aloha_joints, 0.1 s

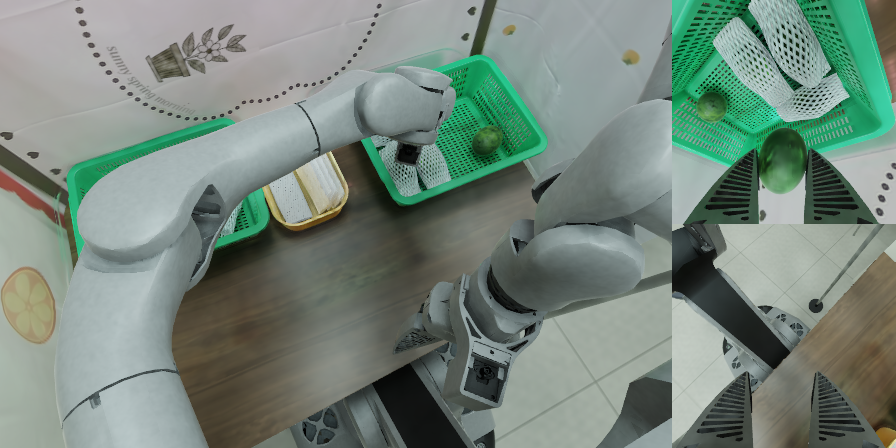R joints 60 -38 -87 -166 93 -63 12, 103 -22 226, -13 21 -97, 73 68 5, 83. L joints -28 7 96 -89 65 -27 -47, 517 -276 153, 44 -48 -76, 68 73 -6, 64. Camera 134 108 827, 32 -16 -93, -44 -90 0
[-0.497, 0.117, 1.671, -1.560, 1.128, -0.477, -0.813, 0.53, 1.050, -0.658, -1.526, -2.906, 1.632, -1.103, 0.208, 0.69]

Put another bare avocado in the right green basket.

[-0.469, 0.014, 1.699, -1.449, 1.193, -0.448, -0.761, 0.49, 1.050, -0.658, -1.526, -2.906, 1.632, -1.103, 0.208, 0.71]
